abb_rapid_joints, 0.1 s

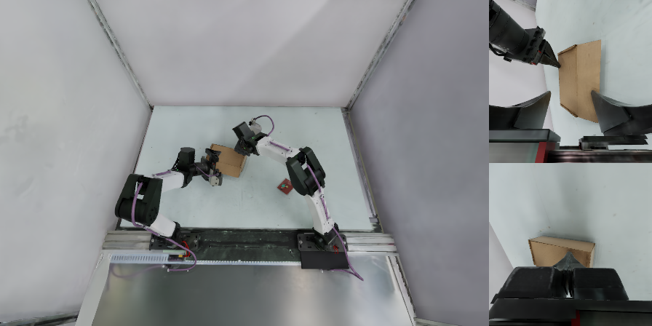R joints 40 127 98 -25 11 59, 425 48 68, 57 22 -79, -25 -87 -43, 0. L joints -12 89 32 17 43 94, 346 141 84, 41 -78 -47, -57 17 -80, 88. Camera -179 2 985, 50 2 -87, 1 -100 -1
T_ROB_R: MoveAbsJ [39.8,126.5,98.2,-25.4,11.2,59.2], vmax, fine, tool0;
T_ROB_R: g_MoveTo 0.0;
T_ROB_L: MoveAbsJ [-12.2,88.8,32.4,16.7,42.7,94.0], vmax, fine, tool0;
T_ROB_L: g_MoveTo 88.4;

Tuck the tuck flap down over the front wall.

T_ROB_R: MoveAbsJ [39.7,127.0,98.0,-25.4,11.5,59.2], vmax, fine, tool0;
T_ROB_L: MoveAbsJ [-12.2,90.6,32.3,19.6,43.1,93.6], vmax, fine, tool0;
T_ROB_L: g_MoveTo 88.2;
